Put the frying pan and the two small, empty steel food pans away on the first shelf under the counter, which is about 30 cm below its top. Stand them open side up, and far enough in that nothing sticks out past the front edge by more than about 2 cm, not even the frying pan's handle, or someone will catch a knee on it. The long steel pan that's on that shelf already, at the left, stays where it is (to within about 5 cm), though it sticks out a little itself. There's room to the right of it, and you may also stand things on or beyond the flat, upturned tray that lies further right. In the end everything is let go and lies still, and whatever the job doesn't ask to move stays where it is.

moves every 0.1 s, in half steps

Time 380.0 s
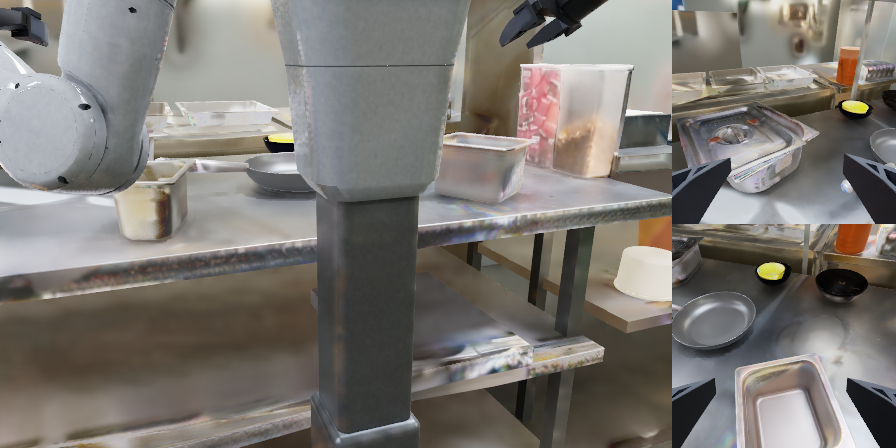C517 R581504511445557561576503565089e614473394 L381501475508525597600499492090e438526385

L506512499498500501500e506500495
L521542497493500499500e527502478
L545580492486500498500e553500457
L567608483481498498500e578494436
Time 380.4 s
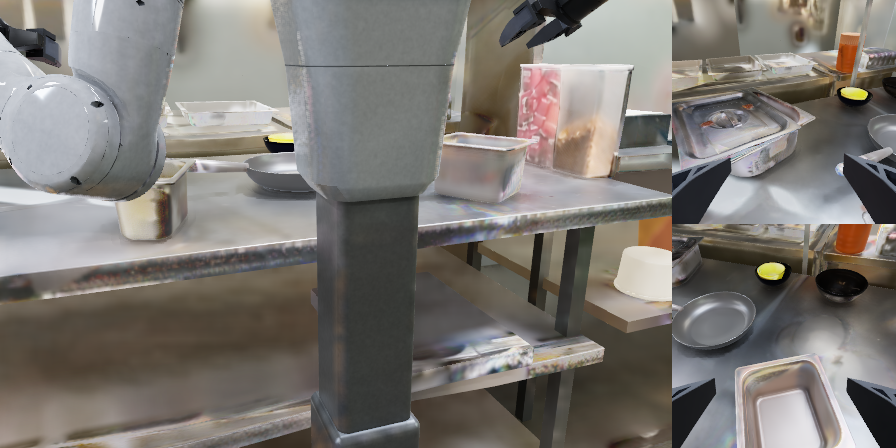C517 R581504511445557561576503565089e614473394 L386512474507531595600499493090e445525379

L585620470479498497500e596484423
L599620457477498493500e606468416
L601608447479496493500e609452414
L597588442481494493500e608440421
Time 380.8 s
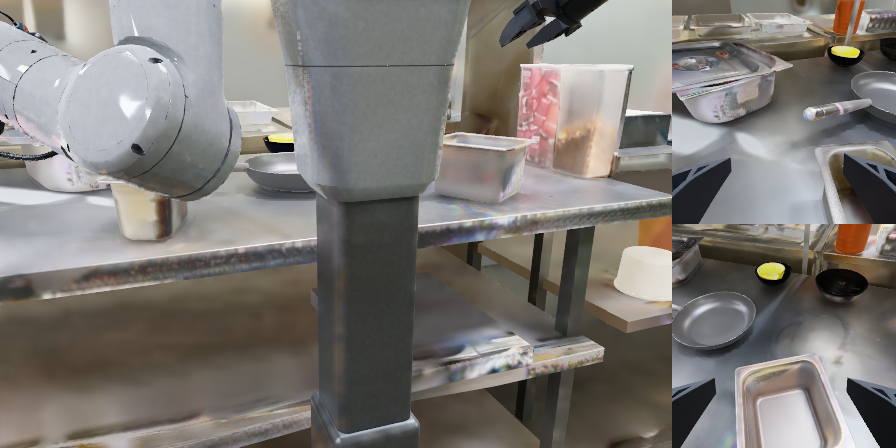C517 R581504511445557561576503565089e614473394 L404533466505544590600496496090e465519364

L586566443484490494500e601432433
L571544450489490496500e588434447
L554528461491492495500e565444464
L532516474494494496500e539464479
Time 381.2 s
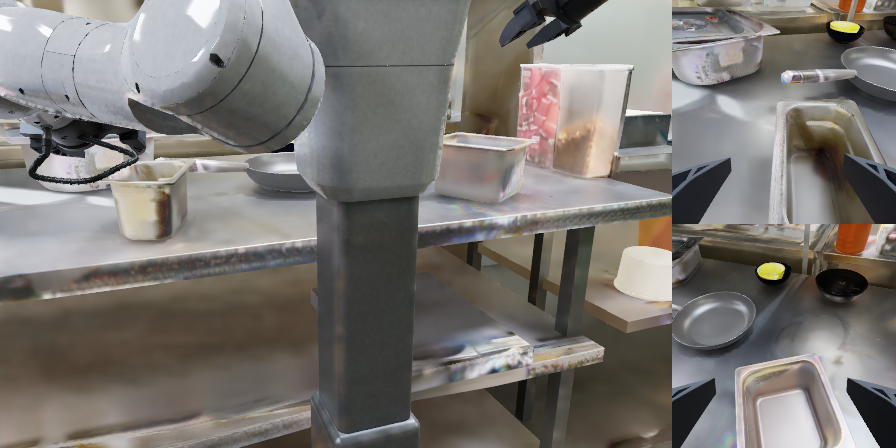C517 R581504511445557561576503565089e614473394 L417541457500550587600494503090e480508354

L513506489e516484492
L504502498
hold
hold
hold
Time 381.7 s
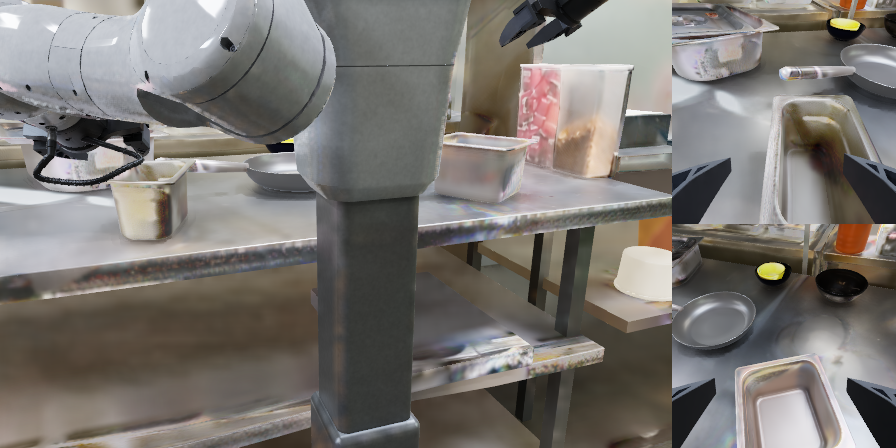C517 R581504511445557561576503565089e614473394 L418541457500550586600494504090e482507353

L498510505500500500460
L496520511500500500460
L495524513502502499465
L498522514502502499483
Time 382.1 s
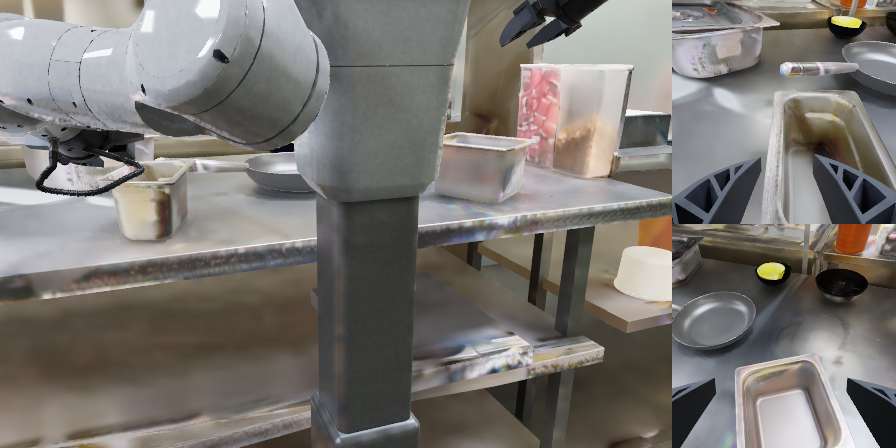C517 R581504511445557561576503565089e614473394 L417545458501550587600493503044e480508354

L495522513500502500494
L495522513
L495522513
L496522515
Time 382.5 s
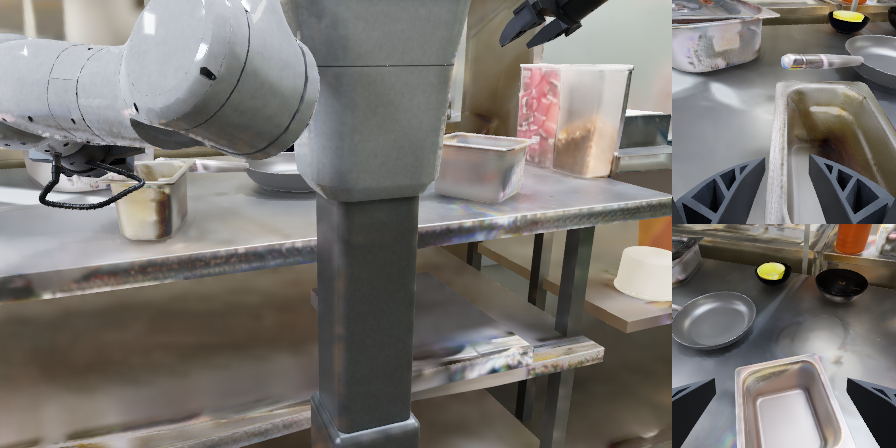C517 R581504511445557561576503565089e614473394 L416550461501550586600493503041e479510356

L497518512
L498514510
L499512507
L500512509
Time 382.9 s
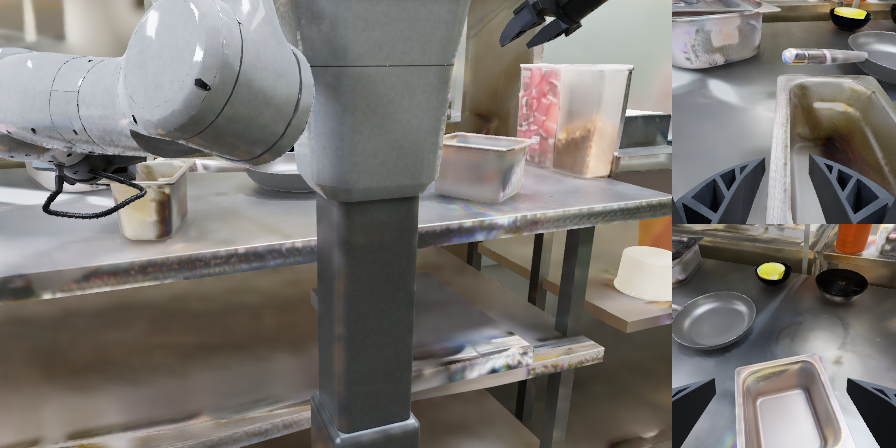C517 R581504511445557561576503565089e614473394 L416553463501550587600493503041e478512357

L501508506500502500460
L501502502500502500460
L500500500501500502474
L500500500501500502487
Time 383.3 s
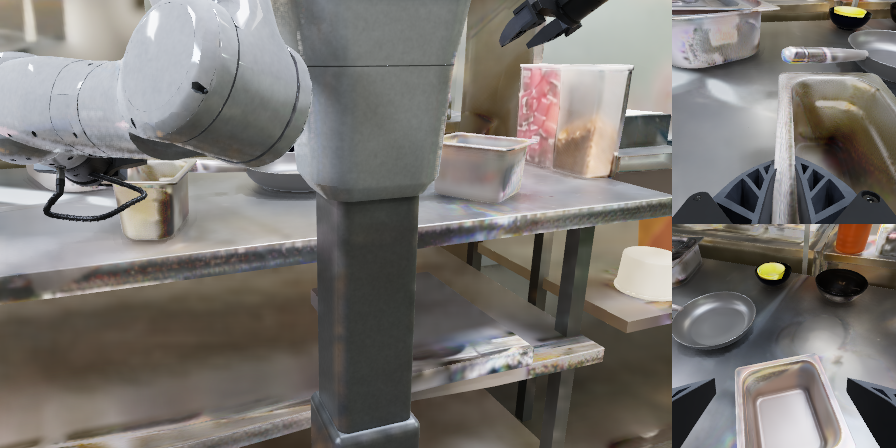C517 R581504511445557561576503565089e614473394 L416554463501550587600494502014e477512357

L500500500500500500487
L500500500500500500487
L500492500
L500484500
L500468500
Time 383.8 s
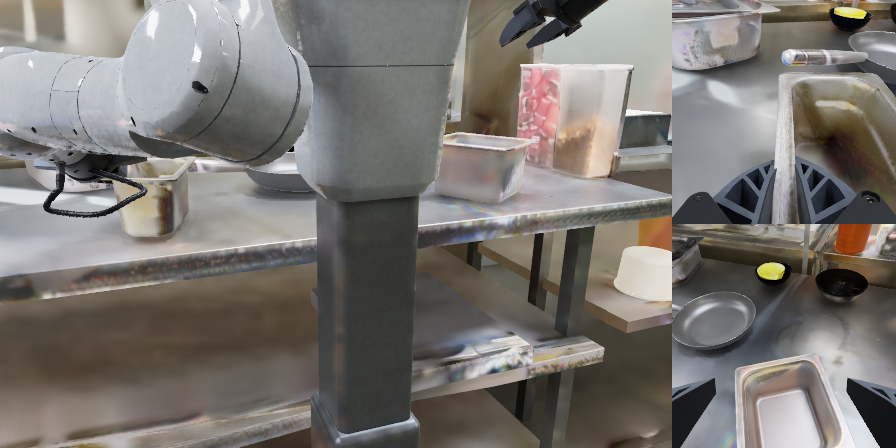C517 R581504511445557561576503565089e614473394 L416552463501550586600493502014e477512357

L500460500
L498456501
L498456501
L500472500
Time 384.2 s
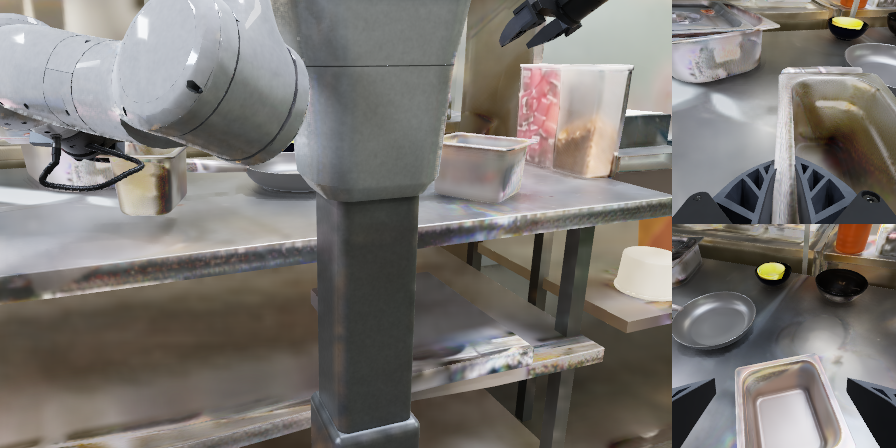C517 R581504511445557561576503565089e614473394 L416544463501550587600493502014e477511356

L500490500
hold
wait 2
L506500490502504499490e499494494
L521506465501512497490e501476475
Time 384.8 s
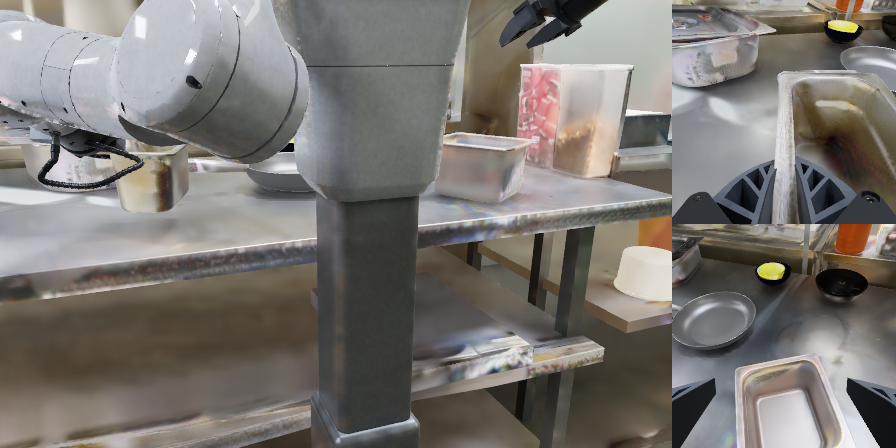C517 R581504511445557561576503565089e614473394 L418543462504549587600493499014e477509354

L539514428498522496490e504452454
L551516393498528496490e506430439
L556512367498532496490e507410432
L557502351495534498490e505398436
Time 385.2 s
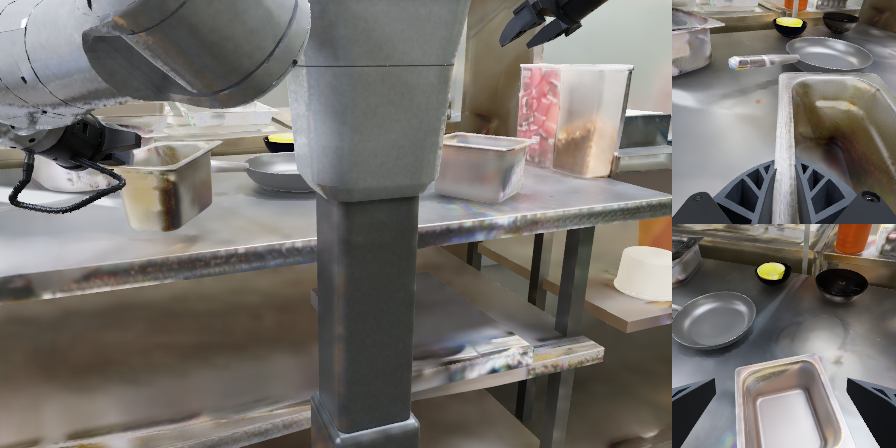C517 R581504511445557561576503565089e614473394 L429544440525547585597492476014e478496343

L551492349494532501490e504396443
L544486361492528502490e501402455
L531486390492522502490e499420470
L518490431495514503490e498450483
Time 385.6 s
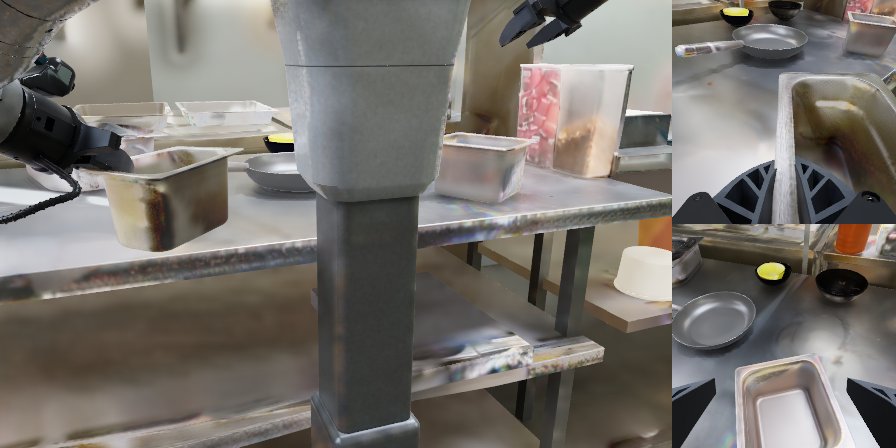C517 R581504511445557561576503565089e614473394 L437540416540550577591492458014e478479335

L506496471496506502490e499478494
L500500491
hold
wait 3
L496512495500496500490e503502501
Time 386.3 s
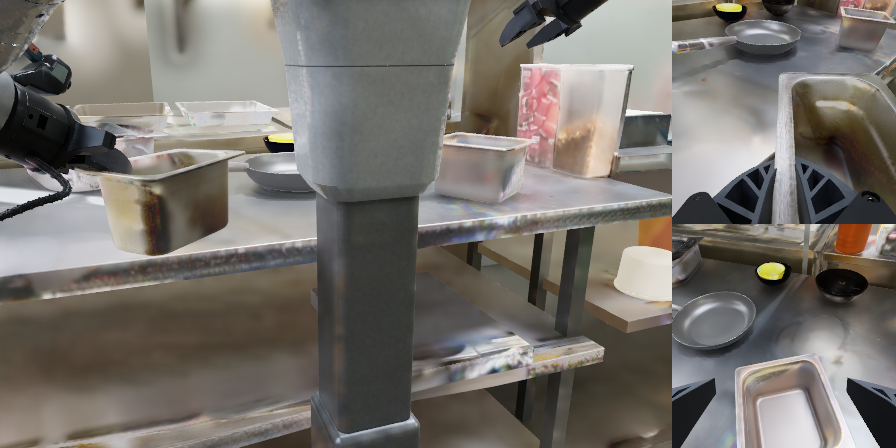C517 R581504511445557561576503565089e614473394 L437541414540551576590492457014e478477335

L487550486501488502490e506508504
L485596474500478504490e513516509
L501630460500472504490e518522514
L528646453500472500490e520526515
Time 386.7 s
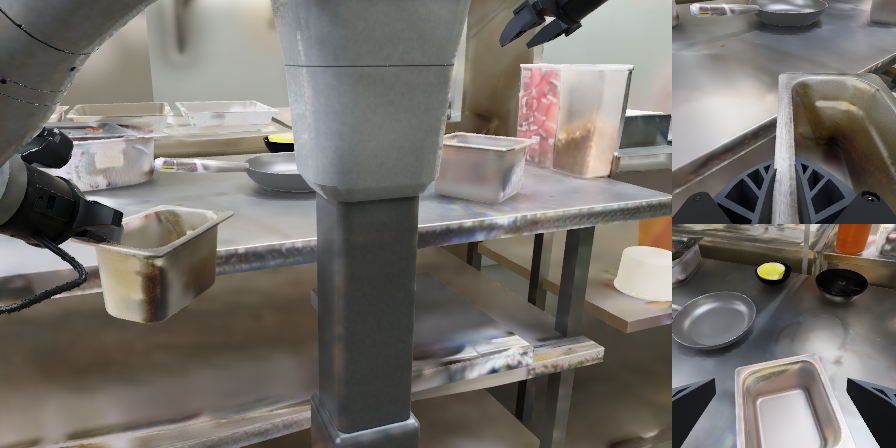C517 R581504511445557561576503565089e614473394 L435558408528552581595497469014e480480336

L562642453498476496490e519526515
L579620462498484496490e519524515
L583590473499490494490e515520513
L557552488502492495490e509514509
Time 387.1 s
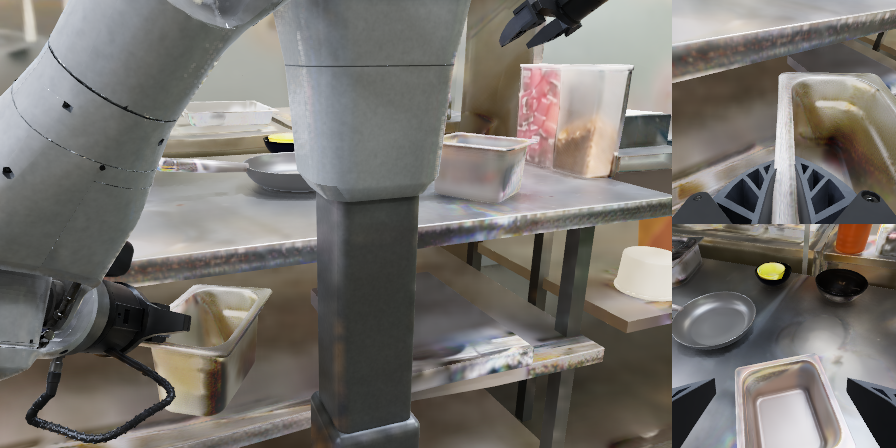C517 R581504511445557561576503565089e614473394 L449583399519553583598495481014e483484339

L525520497e504506505
L505504502
hold
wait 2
L498508510500498500490e502508504
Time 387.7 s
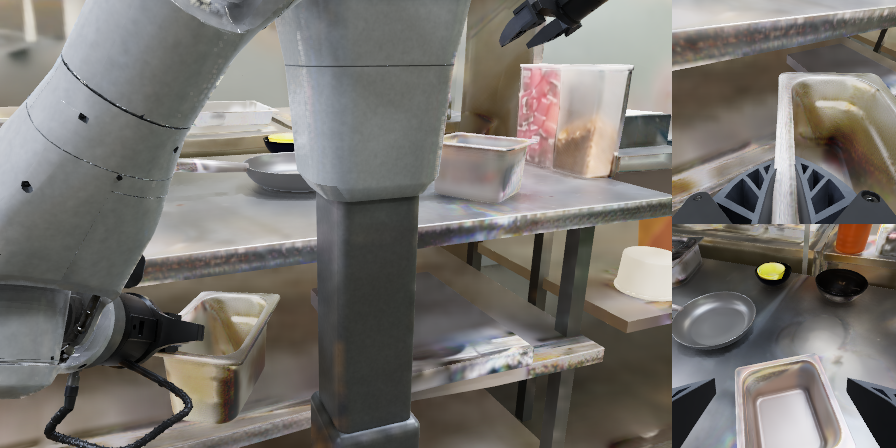C517 R581504511445557561576503565089e614473394 L452585399518552584598494483014e483485339

L485530529503488501490e500528513
L468556558504476500490e497554526
L459580586505468497490e493576541
L455592610506464499490e491590555
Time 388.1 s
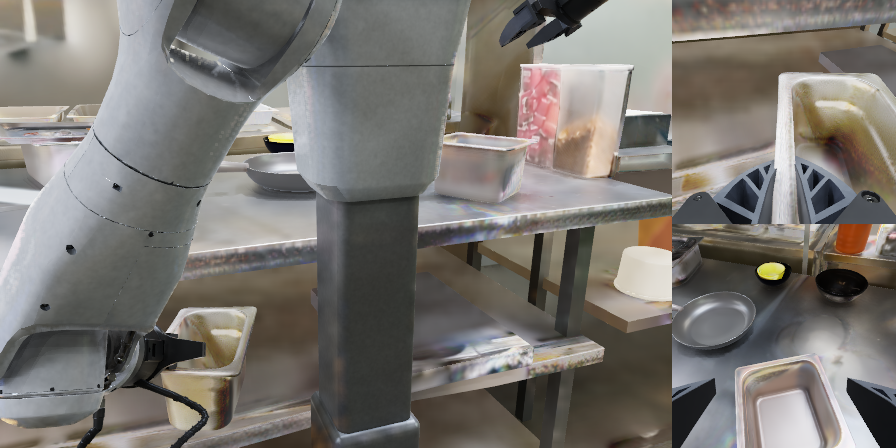C517 R581504511445557561576503565089e614473394 L444599411501551586600495502014e482497346

L457598627506464499490e487596570
L461596641505466497490e484596583
L467588647503470496490e483588588
L476572643504476498490e481574589
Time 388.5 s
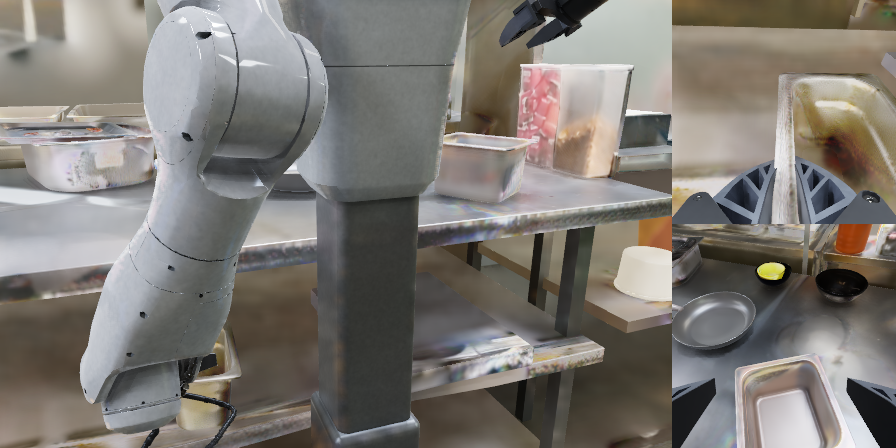C517 R581504511445557561576503565089e614473394 L436619436480550584596494526014e479514361

L481554627502482499490e482558582
L489538601500486500490e487540564
L494518565502492499490e490524540
L502506528e497510517
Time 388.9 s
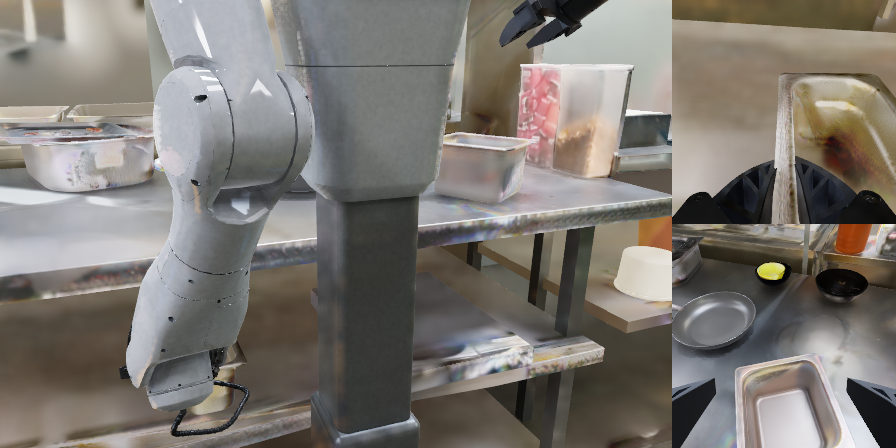C517 R581504511445557561576503565089e614473394 L434625453474550582594493534014e477522372

L501500506
hold
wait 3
L499504498
L500508500
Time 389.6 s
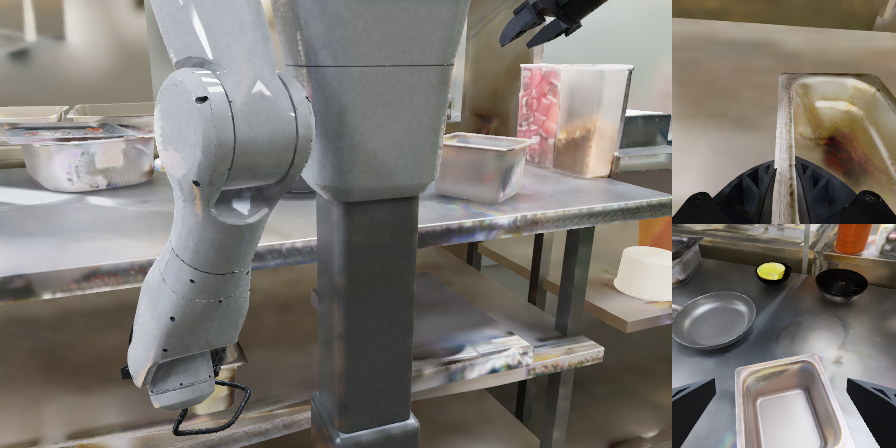C517 R581504511445557561576503565089e614473394 L434626453474550582594493534014e477522373

L498508501
L496508502
L496506502
L496504502
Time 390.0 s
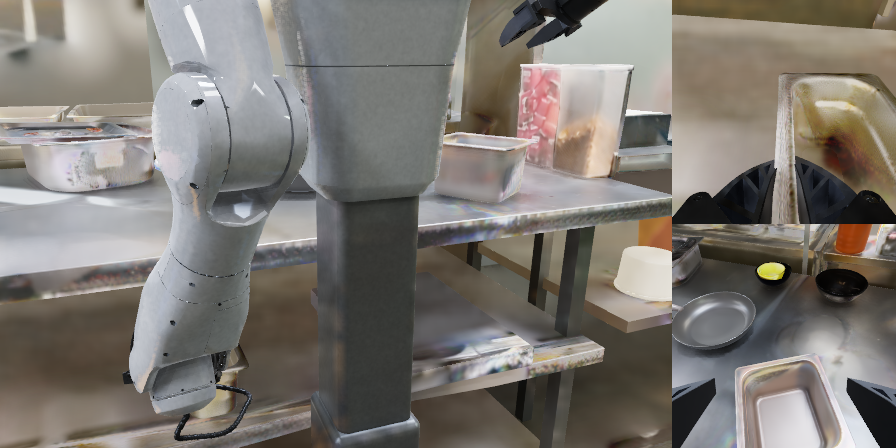C517 R581504511445557561576503565089e614473394 L435628453474551582594493534014e476523374

L494506501
L496508500
L496508502
L496506502
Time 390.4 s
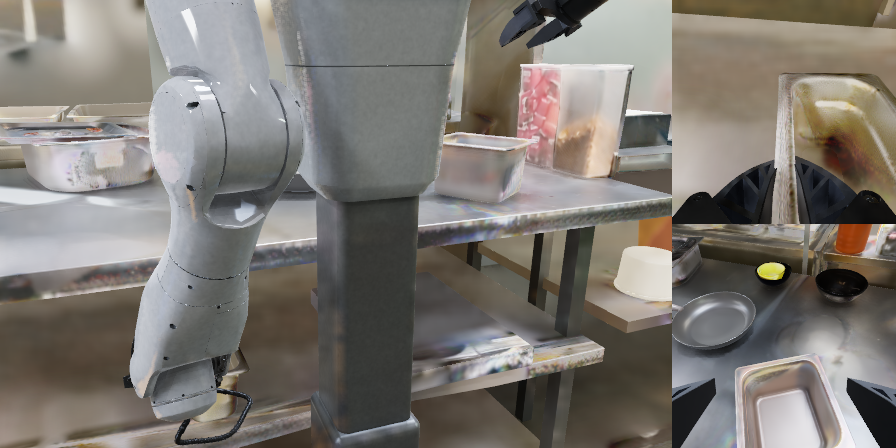C517 R581504511445557561576503565089e614473394 L435630453474550582594493534014e475524375

L495506503
L494508501
L494506501
L500500500
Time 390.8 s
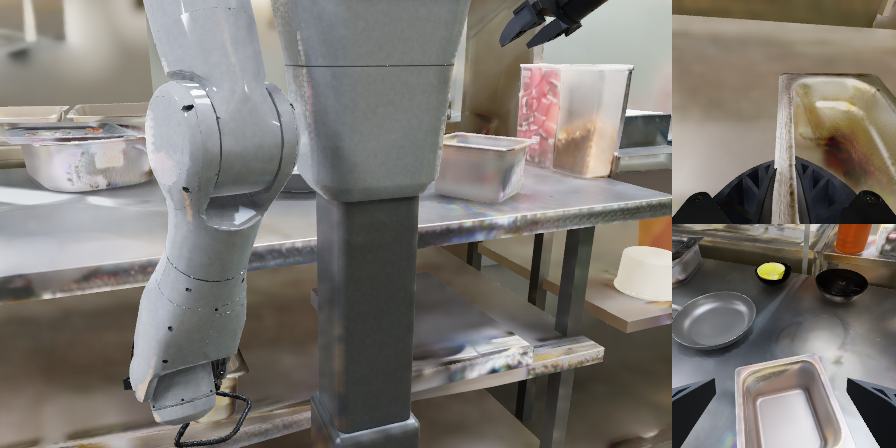C517 R581504511445557561576503565089e614473394 L434630454474550583594493534014e474524377

L500500500
hold
hold
hold
L500502500500500500527
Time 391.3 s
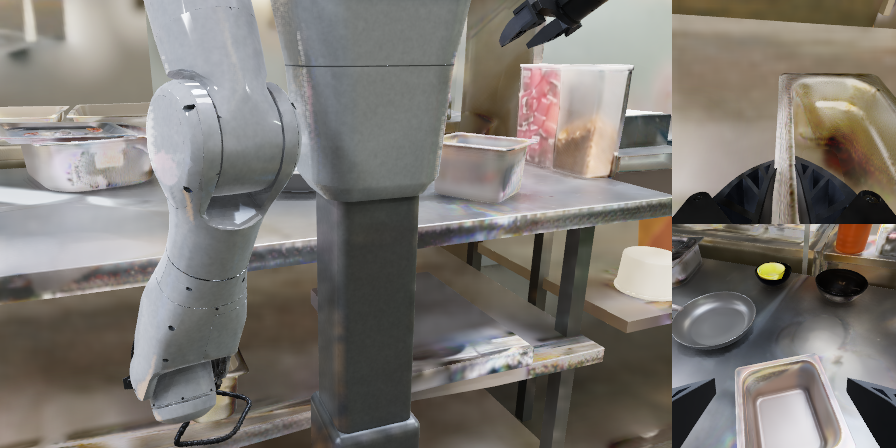C517 R581504511445557561576503565089e614473394 L434630454474550583594493534014e474524376

L500502500500500500527
L500500500500500500520
hold
hold
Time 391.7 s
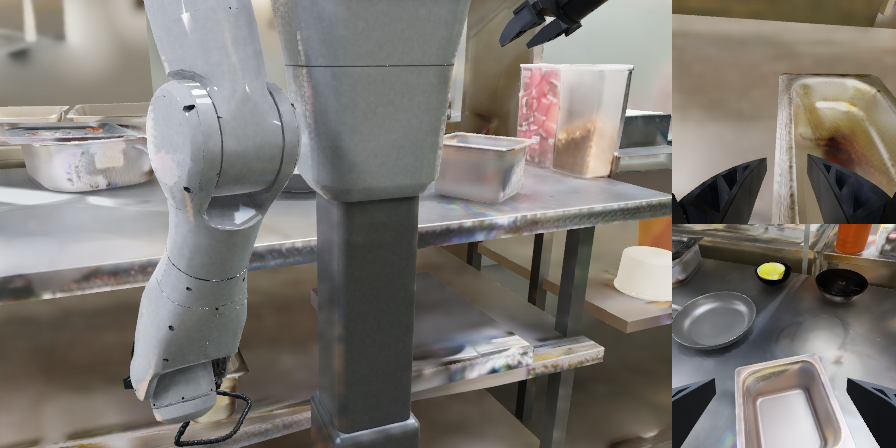C517 R581504511445557561576503565089e614473394 L434630454474550583594493534039e474524376

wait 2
L507486477
L513472454
L527460427
L529452413
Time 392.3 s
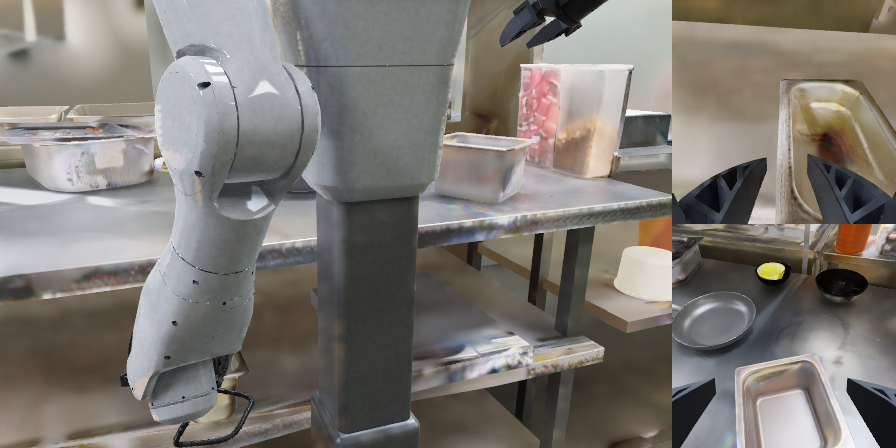C517 R581504511445557561576503565089e614473394 L437623445474549583594493534039e479518368

L528452406
L527452409
L522460430
L516472446e502462459
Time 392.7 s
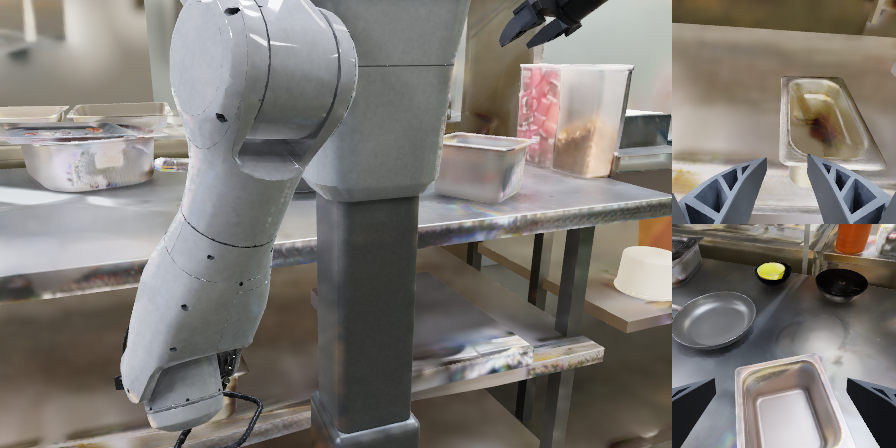C517 R581504511445557561576503565089e614473394 L442615430474550583594493534039e485509358

L508484474e492480475
L506496488
hold
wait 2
L496498500e497500499
